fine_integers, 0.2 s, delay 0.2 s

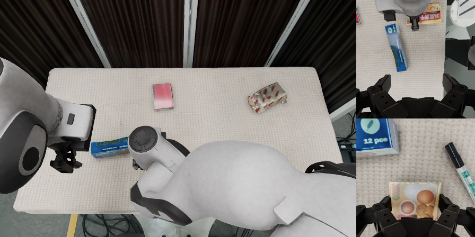R 335 76 37, -1 -1 -100, 8 -100 1, 71. L 331 244 304, 0 -2 -100, -100 0 0, 85. Camera 178 -8 872, 39 1 -92, 3 -100 0
33527,7596,3665,31335,1189,-187,7136,33109,24368,30447,22097,-22116,196,8489

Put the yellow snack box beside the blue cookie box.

34328,8627,3116,31416,1061,-113,3118,33106,24369,30444,22097,-22115,195,8488
